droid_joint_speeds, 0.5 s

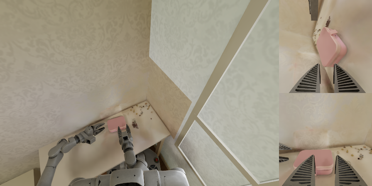R joints -90 -12 -47 -140 8 -45 -42, 451 55 120, 91 18 -36, 20 -98 0, 58. L joints 94 56 -12 -100 24 -39 -27, 498 231 73, 61 -64 -46, -48 16 -86, 38. Camera -80 -51 1214, 63 -4 -78, -8 -100 -1

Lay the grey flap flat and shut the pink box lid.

[0.00, 0.00, 0.00, 0.00, 0.00, 0.00, 0.00, 0.50, 0.34, -0.13, -0.31, -0.13, -0.30, 0.14, -0.12, 0.50]
